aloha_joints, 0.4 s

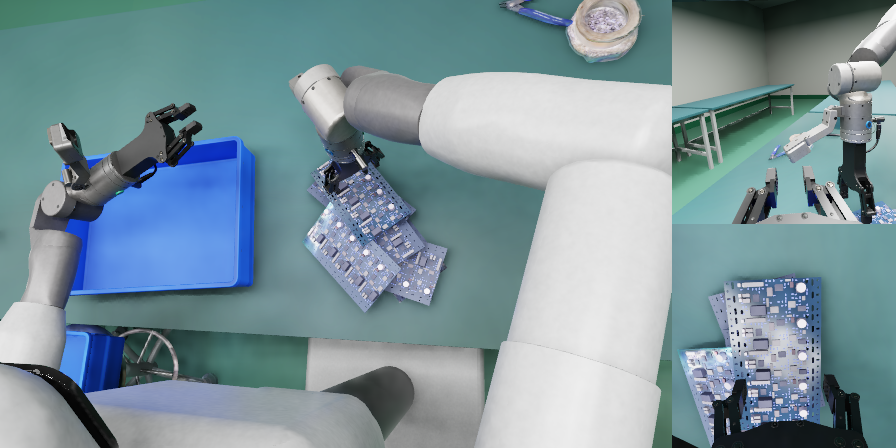R joints 82 16 -112 -77 135 53 -36, 405 -15 91, -2 10 -99, 60 -79 -9, 72. L joints 0 40 6 -81 -49 -14 -67, 440 194 275, 43 -88 17, -90 -44 0, 25. Camera 151 -199 852, 21 26 -94, 5 -96 -26
[-0.004, 0.691, 0.099, -1.418, -0.863, -0.238, -1.178, 0.35, 1.430, 0.271, -1.950, -1.339, 2.348, 0.928, -0.628, 1.00]

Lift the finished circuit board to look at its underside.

[-0.005, 0.696, 0.103, -1.418, -0.868, -0.241, -1.174, 0.35, 1.421, 0.259, -1.960, -1.336, 2.346, 0.906, -0.637, 1.00]
